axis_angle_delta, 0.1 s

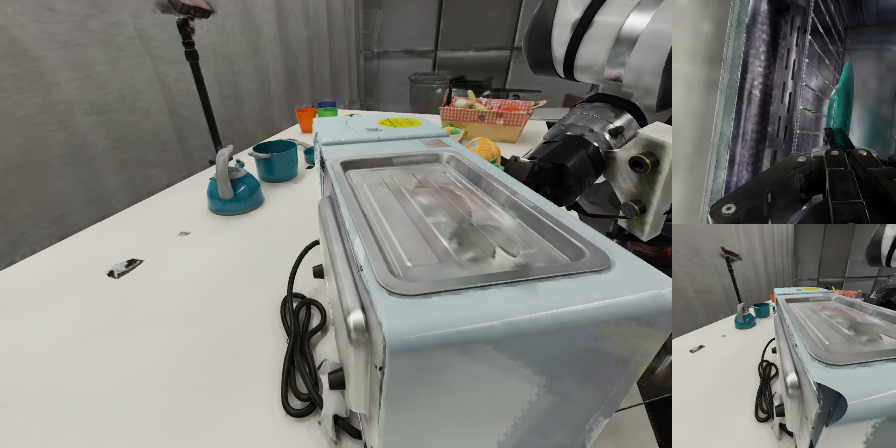R 405 111 124, 48 78 -39, 23 32 92, 3. Camera 408 450 336, 40 -76 -51, -90 -44 -4

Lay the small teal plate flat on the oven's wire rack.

position: 0.5 0.3 -1.2; rotation: -0.85 -0.36 -0.38 1.6; gripper: 0.0
